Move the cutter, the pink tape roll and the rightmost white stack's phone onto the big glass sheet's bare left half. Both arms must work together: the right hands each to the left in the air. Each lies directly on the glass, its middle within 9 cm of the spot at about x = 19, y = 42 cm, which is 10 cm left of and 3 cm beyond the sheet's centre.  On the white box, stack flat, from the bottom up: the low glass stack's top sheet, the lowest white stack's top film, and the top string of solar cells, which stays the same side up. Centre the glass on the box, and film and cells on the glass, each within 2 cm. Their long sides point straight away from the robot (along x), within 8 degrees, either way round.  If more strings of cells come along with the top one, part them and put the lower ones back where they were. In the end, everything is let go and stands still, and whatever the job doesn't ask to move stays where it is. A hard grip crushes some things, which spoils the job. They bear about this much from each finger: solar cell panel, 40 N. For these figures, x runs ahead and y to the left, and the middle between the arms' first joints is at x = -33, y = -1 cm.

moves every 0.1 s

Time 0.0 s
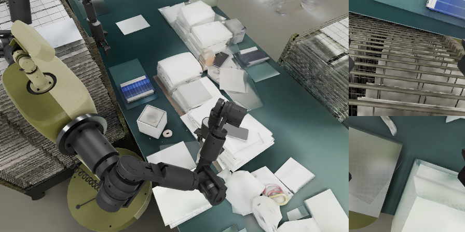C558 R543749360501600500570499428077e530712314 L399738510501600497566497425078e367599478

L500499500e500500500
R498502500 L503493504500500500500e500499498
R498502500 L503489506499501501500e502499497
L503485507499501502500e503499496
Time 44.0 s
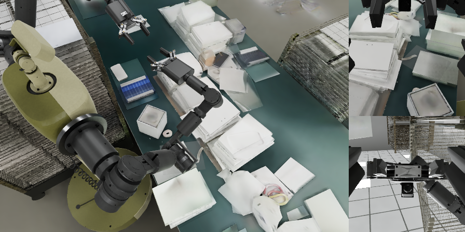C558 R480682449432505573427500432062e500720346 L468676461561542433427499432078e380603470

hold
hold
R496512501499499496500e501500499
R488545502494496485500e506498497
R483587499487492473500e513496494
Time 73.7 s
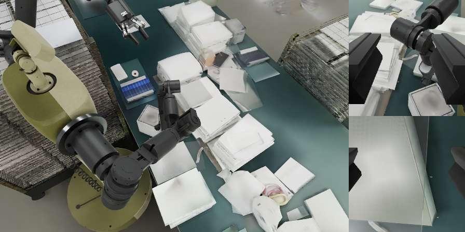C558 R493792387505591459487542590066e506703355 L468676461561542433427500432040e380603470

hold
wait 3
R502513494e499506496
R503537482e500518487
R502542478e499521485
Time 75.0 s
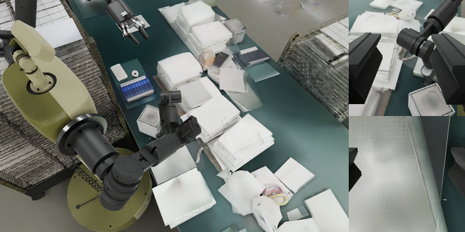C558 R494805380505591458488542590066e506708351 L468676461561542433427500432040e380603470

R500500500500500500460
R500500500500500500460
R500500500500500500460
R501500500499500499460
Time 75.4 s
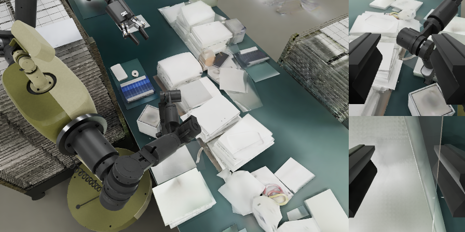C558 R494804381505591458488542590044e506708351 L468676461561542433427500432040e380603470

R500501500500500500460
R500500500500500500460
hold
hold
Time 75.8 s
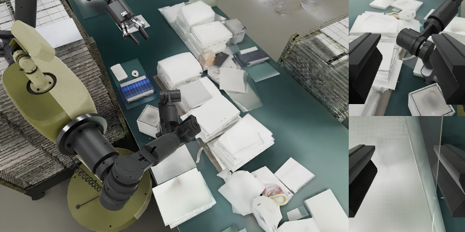C558 R494804381506591458488542590044e506708351 L468676461561542433427500432040e380603470

hold
hold
R500488502498500500490
R499476503495500499490
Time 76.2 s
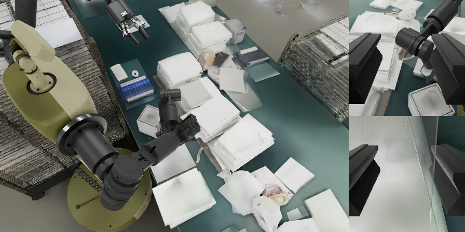C558 R494801381506590456488544589035e505707353 L468676461561542433427500432040e380603470

R500471503493500499460
R499471503494500499469
R500471498493501498476
R501472495493500499481
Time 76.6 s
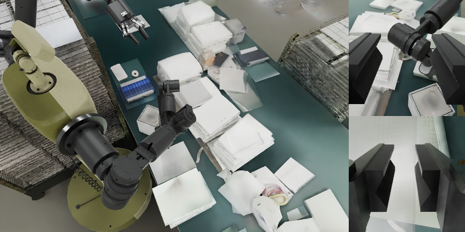C558 R494789380507584446489554583014e501700360 L468676461561542433427500432040e380603470

R501473492493500499484
R501473490493500499487
R501475487493500499489
R502476485493500499492
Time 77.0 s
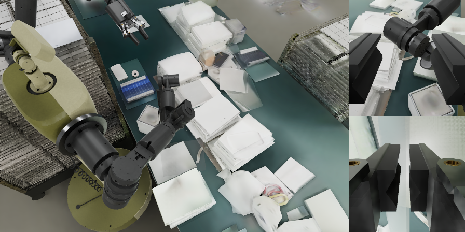C558 R495778375508578438489563577006e501696362 L468676461561542433427500432040e380603470

R502475485493500499494
R502473486494500499495
R501465492497500500500
R501459498
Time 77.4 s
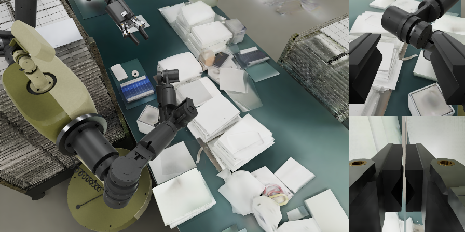C558 R495764371509574433489568573002e503693362 L468676461561542433427500432040e380603470

R501454500
R500452500
R501451500
R501452500
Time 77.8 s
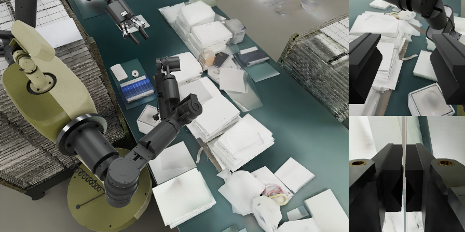C558 R495744371509574433489568573002e507684363 L468676461561542433427500432040e380603470

R500450500
R500450500e506465505
R500451500e505460504
R501450500
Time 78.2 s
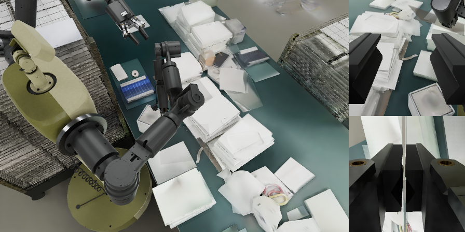C558 R495726371509574433489568573002e509673364 L468676461561542433427500432040e380603470

R501450500
R500450500
R500472500
R501492500
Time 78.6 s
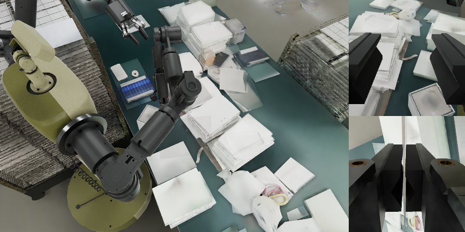C558 R495708371509574433489567573002e509657365 L468676461561542433427500432040e380603470

hold
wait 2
R498503501500501501498e500502500
R492513505502504503498e503509499
R485526509505509507498e508518496
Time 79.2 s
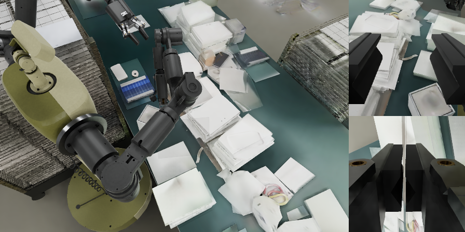C558 R493712372504576435490565575002e510660364 L468676461561542433427500432040e380603470

R477535513507514511498e512527492
R468540517508519514498e514535489
R460542522508524516498e515541485
R455541529507529518498e514547481
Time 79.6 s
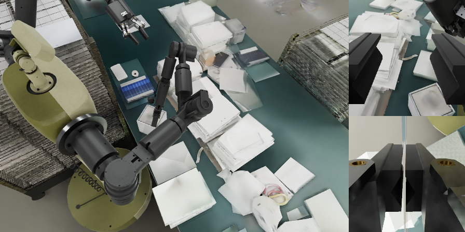C558 R480727379474580446501556583002e516673360 L468676461561542433427500432040e380603470

R455535534504534519498e512551476
R458529540501540521498e511555470
R468522545498543521498e508555465
R480517548494546522498e504554460
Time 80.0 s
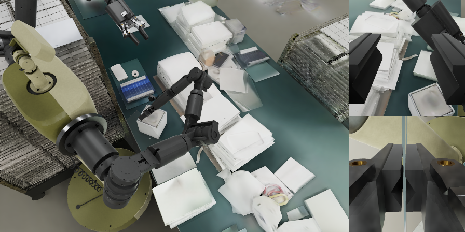C558 R462740399424563483535562570002e520698346 L468676461561542433427500432040e380603470

R496514548490547522498e501551457
R514515547487546522498e497547455
R529517541486544521498e494542455
R541520533485542520498e492537453
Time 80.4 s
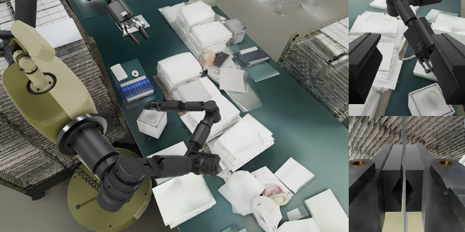C558 R470747418413538531546585526002e519717327 L468676461561542433427500432040e380603470

R550523524485539519498e491530455
R553524515485534517498e491524460
R551524507487529515498e492518465
R544521502490524512498e493513470
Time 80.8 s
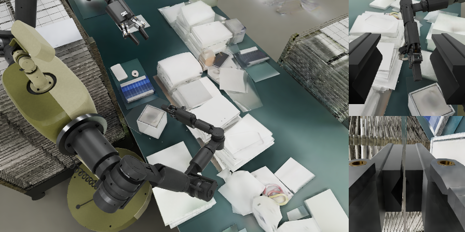C558 R489756424426529561530595491002e516726312 L468676461561542433427500432040e380603470

R533516498493517508498e494509478
R520509497496509505498e497505488
R508503499499503502498e499501497
hold
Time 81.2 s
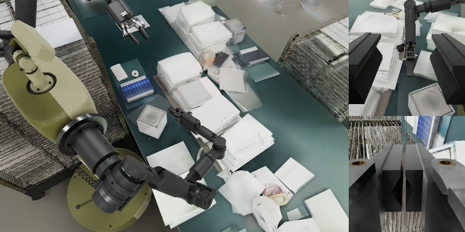C558 R498761423434528570520596480002e515729306 L468676461561542433427500432040e380603470

hold
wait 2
R501504501e500500502
R504518500e499500508
R505531498499499500498e498499515
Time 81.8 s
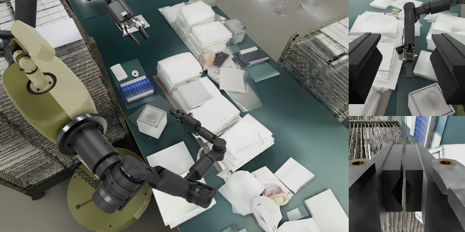C558 R500766423434528570520596480002e514729308 L468676461561542433427500432040e380603470

R502536496e497498519
R499532496500498500498e497498518
R497524495e499498513
R498508498e500499505
